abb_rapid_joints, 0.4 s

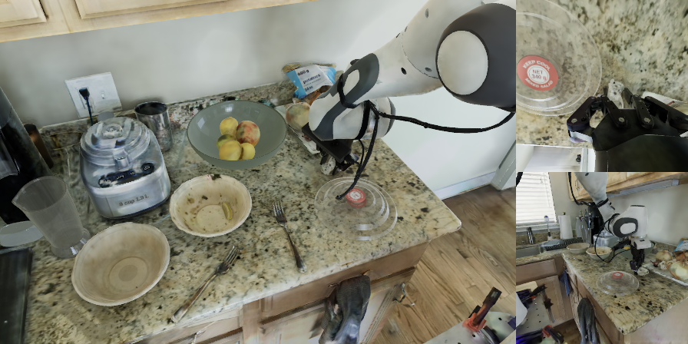R joints 2 31 -8 -117 17 156 55, 619 -72 23, 13 3 -99, 96 25 13, 44. Camera 19 450 741, 65 -31 -69, -43 -90 0
MoveAbsJ [1.9,31.5,-8.1,-117.3,17.2,155.6,55.3], vmax, fine, tool0;
g_MoveTo 44.3;

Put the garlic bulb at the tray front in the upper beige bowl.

MoveAbsJ [2.2,30.8,-8.6,-117.0,16.5,154.1,55.8], vmax, fine, tool0;
g_MoveTo 4.3;
